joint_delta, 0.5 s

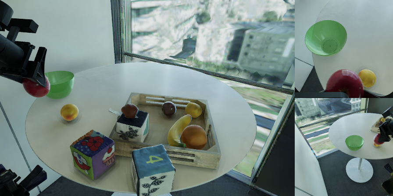R joints 25 92 77 -31 2 2, 383 175 149, 64 27 -72, 38 -93 -1, 67. Camera 156 -405 402, 72 47 -50, 56 -83 3

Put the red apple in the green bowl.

R529682751433499493485
